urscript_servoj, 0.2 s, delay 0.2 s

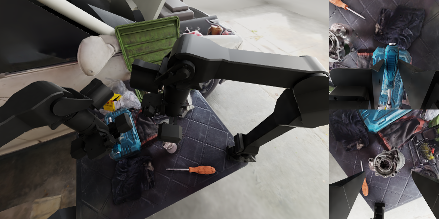R joints -2 95 96 -84 0 -7, 176 -131 209, 5 9 -99, 89 -46 0, 86. L joints 18 110 101 -78 15 122, 191 66 156, -18 -20 -96, -11 98 -18, 21. Camera 5 -46 572, 51 -21 -83, -38 -93 0
servoj([-0.0376, 1.6628, 1.6682, -1.4690, -0.0073, -0.1165]) # right
rq_move(0) # right
servoj([0.3068, 1.9210, 1.7617, -1.3654, 0.2673, 2.1219]) # left
rq_move(194) # left

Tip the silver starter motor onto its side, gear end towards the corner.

servoj([-0.0376, 1.6628, 1.6691, -1.4692, -0.0073, -0.1165]) # right
servoj([0.3242, 1.8932, 1.7527, -1.3900, 0.2686, 2.1403]) # left
rq_move(224) # left
